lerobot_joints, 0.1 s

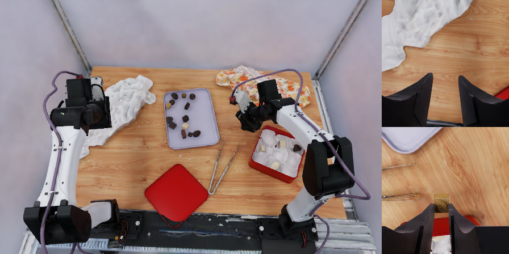R joints 14 96 70 -36 -24 -43, 364 -167 116, 32 50 -81, 88 -48 6, 18. L joints 5 68 71 -54 -1 -1, 288 335 240, 63 7 -77, 12 -99 0, 32. Camera -168 14 976, 51 3 -86, 4 -100 -1
{"right_j1.pos": 13.6, "right_j2.pos": 96.4, "right_j3.pos": 70.4, "right_j4.pos": -35.6, "right_j5.pos": -23.7, "right_j6.pos": -42.7, "right_grip.pos": 22, "left_j1.pos": 5.2, "left_j2.pos": 67.8, "left_j3.pos": 71.2, "left_j4.pos": -53.8, "left_j5.pos": -0.8, "left_j6.pos": -0.7, "left_grip.pos": 37}

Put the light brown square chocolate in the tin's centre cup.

{"right_j1.pos": 8.1, "right_j2.pos": 92.1, "right_j3.pos": 67.7, "right_j4.pos": -42.3, "right_j5.pos": -27.8, "right_j6.pos": -53.3, "right_grip.pos": 7, "left_j1.pos": 5.2, "left_j2.pos": 67.8, "left_j3.pos": 71.2, "left_j4.pos": -53.8, "left_j5.pos": -0.8, "left_j6.pos": -0.7, "left_grip.pos": 36}
